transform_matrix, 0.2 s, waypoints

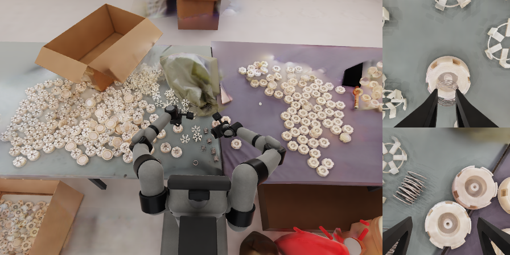R 525 -124 50, 46 34 -82, 58 -81 0, 73. L 556 126 57, -1 -9 -100, -100 0 1, 19. Camera -188 19 1233, 52 1 -85, 3 -100 0
right matrix: 0.668 0.583 0.462 0.525 0.476 -0.812 0.336 -0.124 0.572 -0.005 -0.820 0.050; gripper: 0.073
left matrix: -0.001 -1.000 -0.007 0.556 -0.996 0.001 -0.092 0.126 0.092 0.007 -0.996 0.057; gripper: 0.019

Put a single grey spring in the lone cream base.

right matrix: 0.668 0.583 0.463 0.525 0.477 -0.812 0.336 -0.124 0.572 -0.004 -0.820 0.050
left matrix: -0.003 -1.000 -0.003 0.556 -0.996 0.003 -0.092 0.124 0.092 0.002 -0.996 0.055; gripper: 0.013
